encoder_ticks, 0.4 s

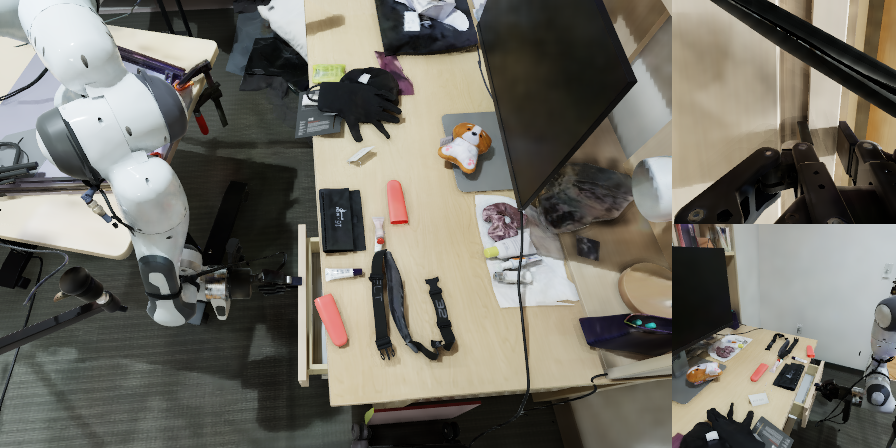R joints -45 84 -8 -97 123 87 -85, 483 -280 -113, 97 21 -8, 8 1 100, 22. Camera 638 -613 919, -8 44 -89, 98 18 0
1540,3003,1953,944,3445,3034,1079,22

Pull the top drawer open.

1540,3003,1953,943,3445,3034,1079,40
